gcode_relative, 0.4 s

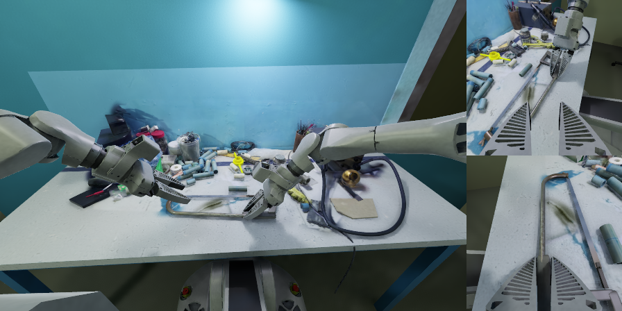R 238 -27 21, -1 58 -81, 99 -8 -7, 26. L 197 181 170, 29 -60 -74, -90 -43 0, 57. Base. Camera -233 27 577, 84 -1 -54, -2 -100 -1

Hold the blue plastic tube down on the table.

T1 G91 G1 X-5.1 Y-3.1 Z9.9 A-0.1 B0.8 C-0.2 S0.0
T2 G91 G1 X0.0 Y0.0 Z0.0 A0.0 B0.0 C0.0 S57.3
